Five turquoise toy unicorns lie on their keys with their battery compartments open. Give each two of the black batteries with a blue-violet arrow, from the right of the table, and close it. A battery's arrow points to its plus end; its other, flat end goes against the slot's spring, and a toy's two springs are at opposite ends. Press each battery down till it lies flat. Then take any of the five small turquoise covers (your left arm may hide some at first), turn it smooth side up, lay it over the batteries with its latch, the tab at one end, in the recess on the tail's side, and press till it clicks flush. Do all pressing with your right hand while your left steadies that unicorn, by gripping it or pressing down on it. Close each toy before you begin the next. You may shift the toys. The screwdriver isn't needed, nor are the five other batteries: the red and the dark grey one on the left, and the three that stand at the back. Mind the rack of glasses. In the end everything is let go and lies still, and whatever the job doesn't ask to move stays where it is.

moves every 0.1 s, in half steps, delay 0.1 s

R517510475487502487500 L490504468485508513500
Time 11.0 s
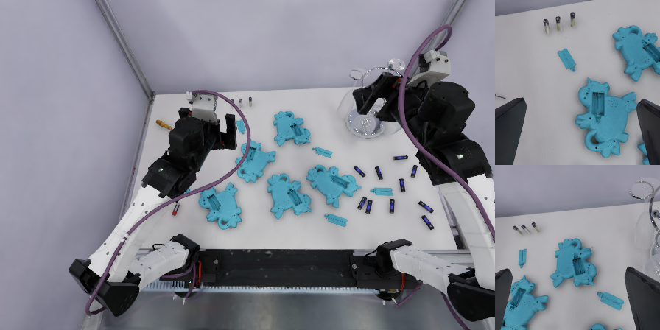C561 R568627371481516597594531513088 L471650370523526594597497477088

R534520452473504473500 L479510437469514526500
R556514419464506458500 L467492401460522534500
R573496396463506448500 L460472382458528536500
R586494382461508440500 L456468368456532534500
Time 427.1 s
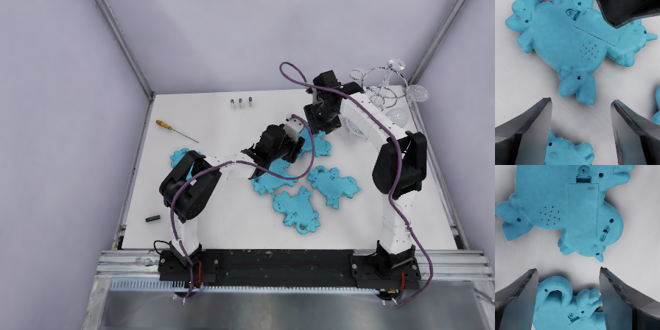C561 R551701393489592538596500528050 L528704385564542565571500430049

R488402386553500517535 L354410413487480513536
R513398387553500519520 L352416413485480515521
R547402404553500519500 L358420415487482513500
R574412412551500518500 L364426417487484513500
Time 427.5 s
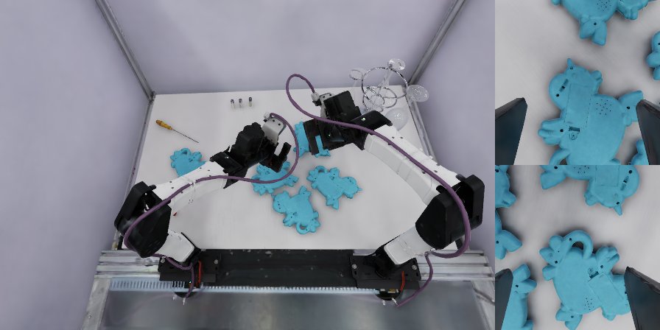C561 R550685371481580557595500531087 L509689371557548567576500435087

R579428430545500514500 L374438420487484511500
R579440446541498510500 L382444426487486511500
R562458467530498509500 L397444435490488508500
R547474478524498507500 L407432442494488504500
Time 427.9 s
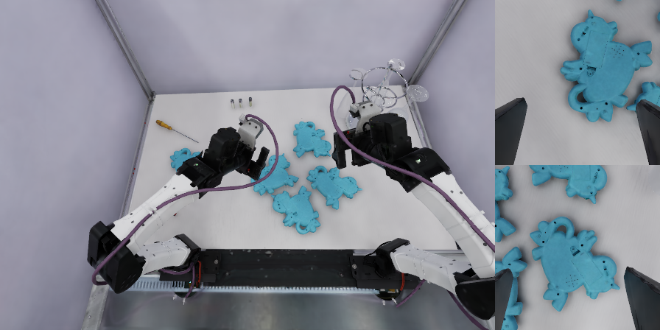C561 R564670356477562575596501529087 L491681360549556567580500440087

R520494493512496503500 L428422459502490498500
R500508504506494502500 L443420471508492496500
R491516512502492500500 L465438484510496494500
R489518515500494500500 L482452491510498496500
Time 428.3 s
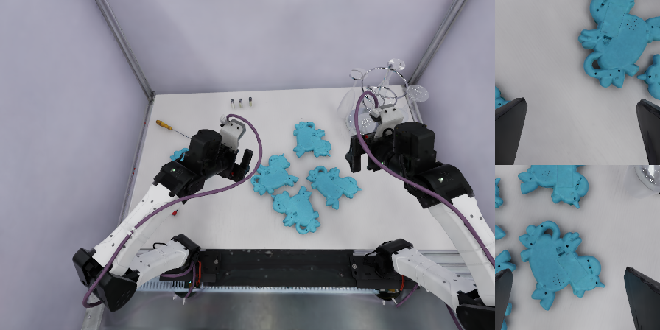C561 R570666353478555581596500527087 L480675354544559568584500446087

R491516514500494500500 L494460496510502496500
R489514515500494500500 L498458500512502493500
R491512512 L498456502512502493500
R492506510 L500454504514502491500
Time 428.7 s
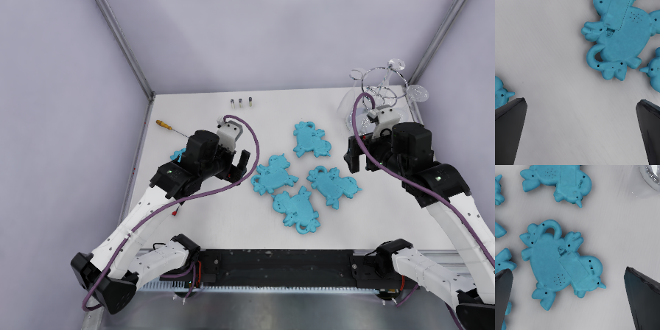C561 R569668354476556579596500529087 L478675353542560567584500446087

R496500506 L500456504512502493500
R498496504 L500466502510502494500
R500500500 L502482504506502498500
R502502498
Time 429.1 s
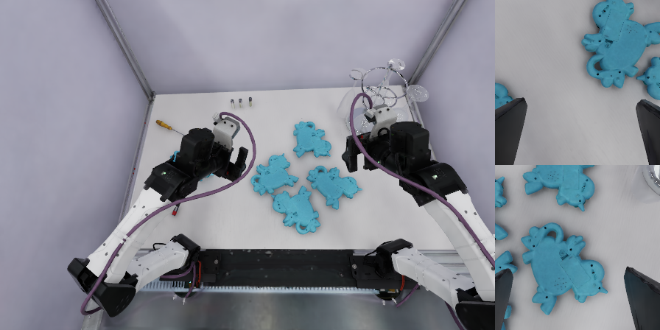C561 R568668355475555580595500530087 L478669353545556570584501446087

L502502502
hold
L502502502
hold
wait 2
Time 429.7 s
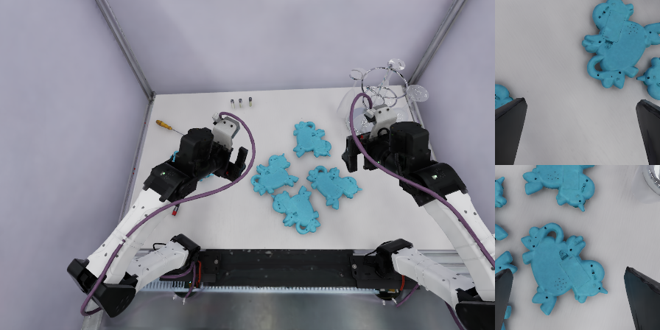C561 R568668355475555580595500530087 L478669353545555570584501446087

hold
hold
hold
hold
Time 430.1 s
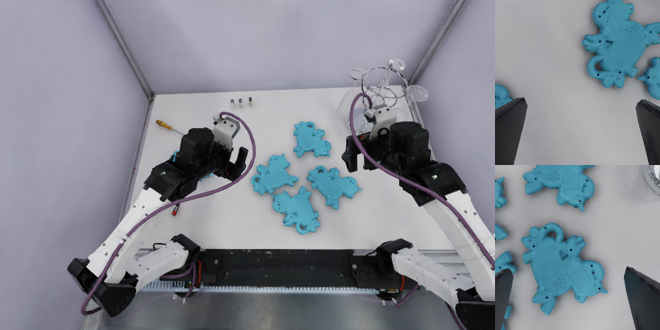C561 R568668355475555580595500530087 L478669353545556570584501446087

hold
hold
hold
hold
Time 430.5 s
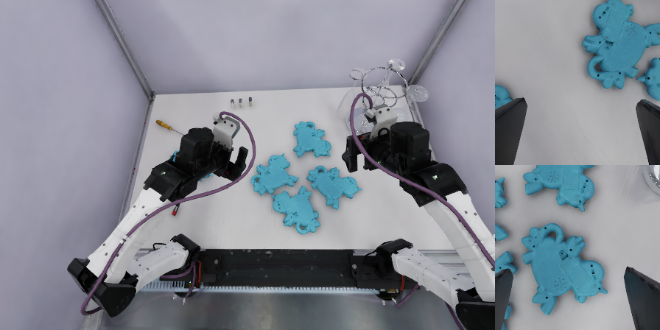C561 R568668355475555580595500530087 L478669353545555570584501446087

hold
hold
hold
hold
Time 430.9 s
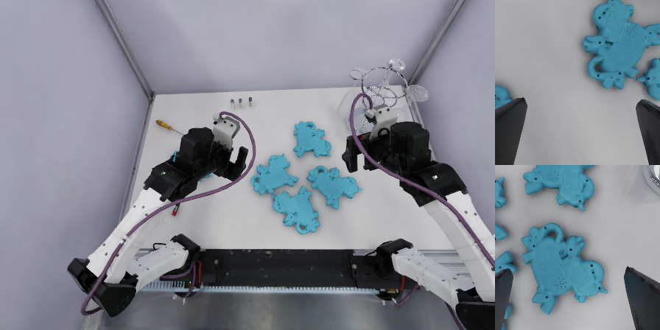C561 R568668355475555580595500530087 L478669353545555570584501446087

done
